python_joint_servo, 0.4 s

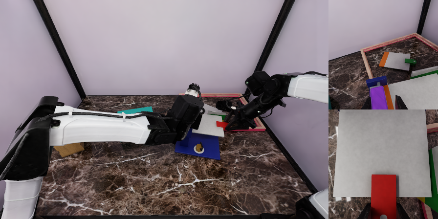R joints 15 91 72 -56 -28 -63, 311 -255 154, 12 51 -85, 98 -22 1, 28. L joints -67 122 97 2 -42 -13, 337 -99 221, 88 -36 -31, -39 -92 -4, 26. Camera -89 1 581, 76 1 -65, 0 -100 -1
right.servo_j([0.270, 1.592, 1.248, -0.975, -0.492, -1.097])
right.gripper.move(0.028)
left.servo_j([-1.175, 2.138, 1.686, 0.042, -0.735, -0.224])
left.gripper.move(0.026)

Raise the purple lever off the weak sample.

right.servo_j([0.269, 1.594, 1.245, -0.978, -0.490, -1.099])
right.gripper.move(0.000)
left.servo_j([-1.179, 2.139, 1.706, 0.032, -0.754, -0.219])
